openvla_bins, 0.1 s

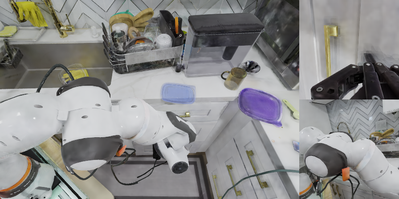R 111 179 949, -3 -27 96, -4 -96 -27, 0. Camera 569, 0 -61 -79

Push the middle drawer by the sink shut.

128 128 128 128 128 128 0
